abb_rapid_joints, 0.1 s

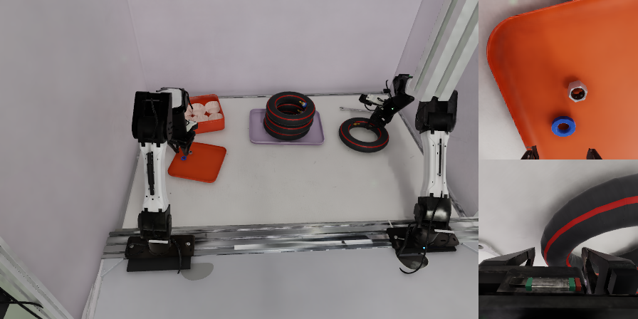R joints -9 141 120 -56 -27 -60, 533 -407 35, 26 41 -87, -82 57 1, 64. L joints -6 119 90 -61 0 21, 385 360 41, -2 1 -100, -46 -89 0, 32. Camera -560 187 939, 71 -3 -71, -4 -100 0
T_ROB_R: MoveAbsJ [-9.1,140.9,120.3,-55.8,-26.9,-60.4], vmax, fine, tool0;
T_ROB_R: g_MoveTo 63.9;
T_ROB_L: MoveAbsJ [-5.6,119.1,89.7,-61.4,0.3,21.4], vmax, fine, tool0;
T_ROB_L: g_MoveTo 31.7;

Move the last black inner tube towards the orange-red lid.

T_ROB_R: MoveAbsJ [-8.9,140.9,118.9,-54.2,-26.7,-59.1], vmax, fine, tool0;
T_ROB_R: g_MoveTo 64.1;
T_ROB_L: g_MoveTo 32.5;
